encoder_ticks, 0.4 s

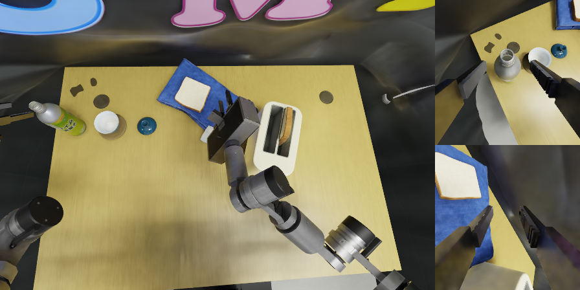R joints 138 -115 -129 -67 -30 72 -15, 565 7 201, 89 1 -45, 40 -47 78, 32. L joints -134 -81 59 -96 -16 116 47, 533 541 227, 54 -25 -81, -43 -90 0, 56. Camera 303 73 731, 23 -7 -97, -5 -100 6
3612,745,578,1284,1709,2865,1872,32,520,1123,2723,960,1868,3372,2583,56

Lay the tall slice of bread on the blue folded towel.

3584,697,736,1093,1602,3140,2096,31,520,1123,2723,960,1868,3372,2583,56
